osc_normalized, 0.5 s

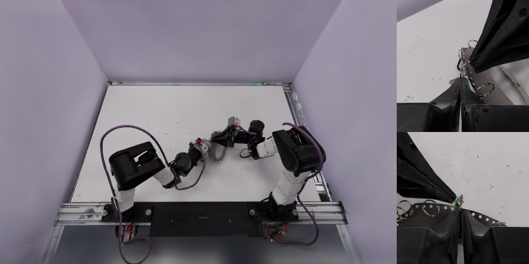R 307 -70 98, 14 99 -7, 99 -14 -2, 2. L 293 -29 96, 81 -59 -2, -59 -79 -17, 2. Camera -110 11 854, 52 -1 -86, -1 -100 0

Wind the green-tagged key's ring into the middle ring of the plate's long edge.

[-0.004, 0.002, -0.008, -0.002, 0.003, 0.003, 1.00, -0.005, 0.000, 0.001, -0.008, -0.008, 0.008, 1.00]
